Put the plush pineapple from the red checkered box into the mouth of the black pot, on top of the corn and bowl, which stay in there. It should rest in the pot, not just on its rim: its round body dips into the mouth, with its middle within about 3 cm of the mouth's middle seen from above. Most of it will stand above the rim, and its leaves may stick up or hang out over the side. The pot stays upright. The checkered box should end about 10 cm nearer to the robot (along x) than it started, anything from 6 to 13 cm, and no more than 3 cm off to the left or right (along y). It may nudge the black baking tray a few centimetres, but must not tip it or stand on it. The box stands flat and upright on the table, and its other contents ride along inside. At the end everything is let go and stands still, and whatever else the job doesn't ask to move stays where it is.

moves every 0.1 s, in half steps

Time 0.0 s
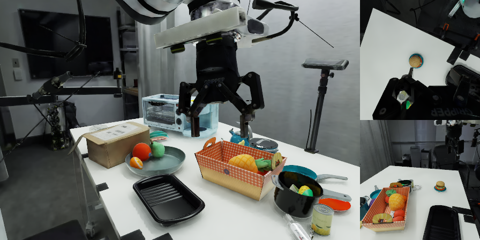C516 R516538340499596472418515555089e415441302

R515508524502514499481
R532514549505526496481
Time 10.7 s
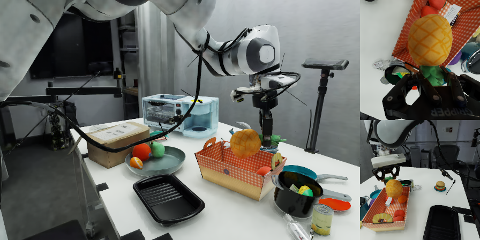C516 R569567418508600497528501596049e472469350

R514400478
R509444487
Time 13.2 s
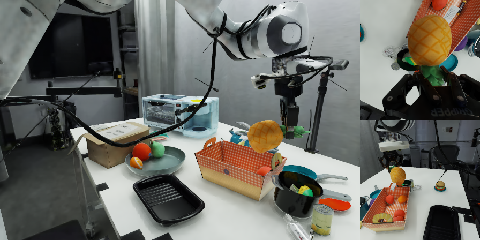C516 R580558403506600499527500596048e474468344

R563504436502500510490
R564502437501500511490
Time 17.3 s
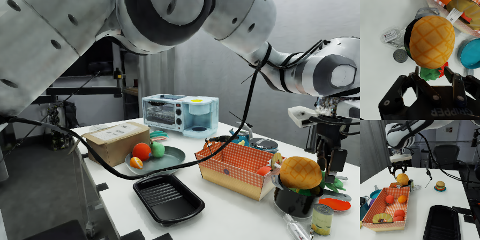C516 R597582385498600501527500596070e490485341

R497500497498500501509
R497500497
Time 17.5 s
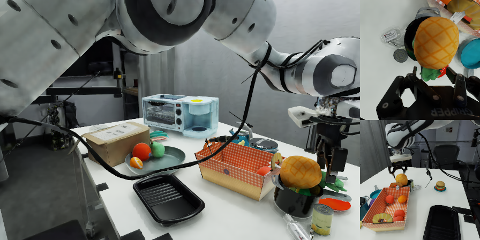C516 R597582385498600501527500596074e490485341

R497500499
R496500500
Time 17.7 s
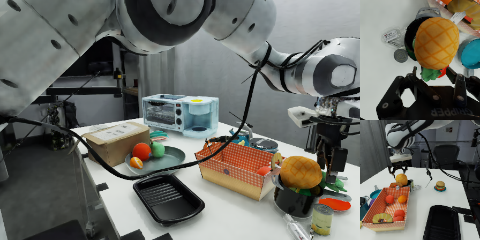C516 R596582385498600500527500596074e490485341

hold
hold
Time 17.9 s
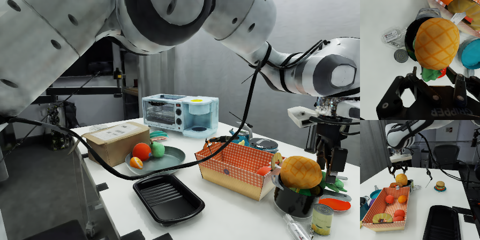C516 R596582385498600500527500596074e490485341

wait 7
R501452497
R501408497
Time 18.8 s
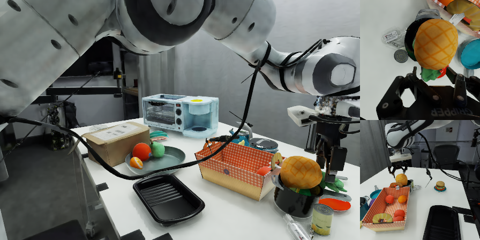C516 R596580386498600500527501596074e490485341

R483378506502506499500
R462364513502510499500
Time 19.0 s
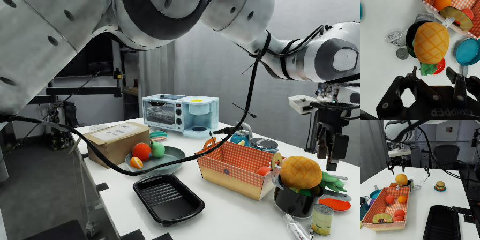C516 R596571386498600500529500596074e488482341

R434402524502518499500
R412446530502524499500
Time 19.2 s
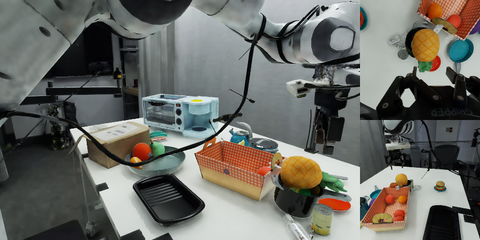C516 R593562389499600501533499594074e485478341

R395486531502528499500
R416506515502520499500
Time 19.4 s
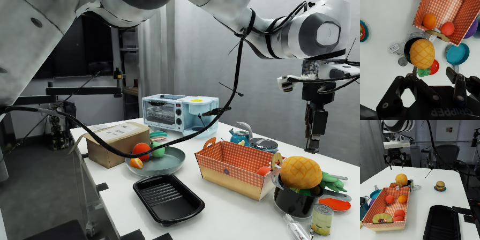C516 R587561393498600501539500592074e481473341

R417510512501520497500
R415510511503524497500
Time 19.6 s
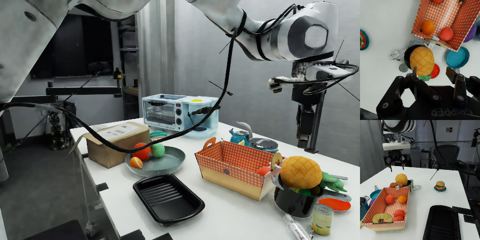C516 R582562395498600501543500590074e478470342

R406508517504528494500
R424502511505520496500
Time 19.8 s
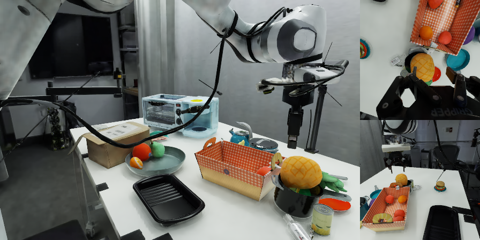C516 R577563398499600501549499587074e475467342

R417500512505520496500
R416500513504522494500
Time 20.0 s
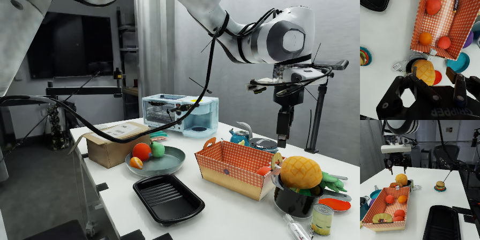C516 R572563400499600502553499585074e472464342

R405502518504526494500
R424502511504520494500
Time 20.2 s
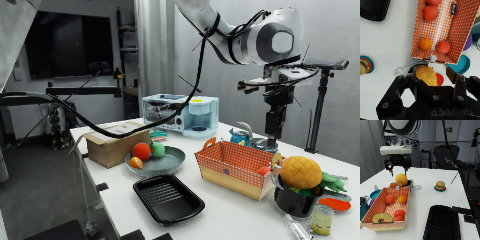C516 R566563403500600502558498581074e468461342

R420506513504520494500
R419508511504522494500
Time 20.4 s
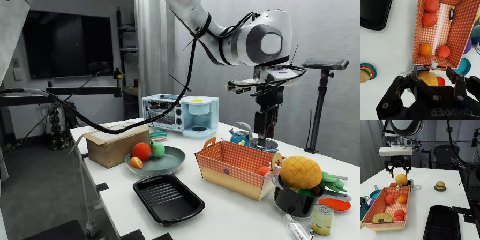C516 R561564405501600502562498578074e465459342

R411512517504526494500
R429508509505518496500
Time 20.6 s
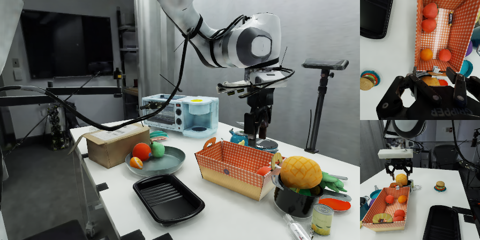C516 R555565407501600502567498574074e463457342

R428516511505510496500
R425522510505506496500
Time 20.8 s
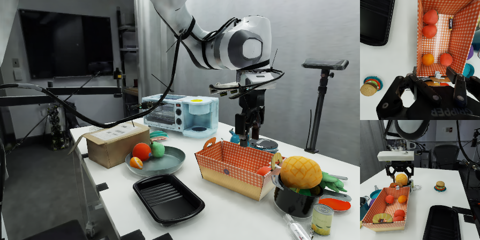C516 R551566409501600503569497573074e460456342

R423528514503504497500
R434524511
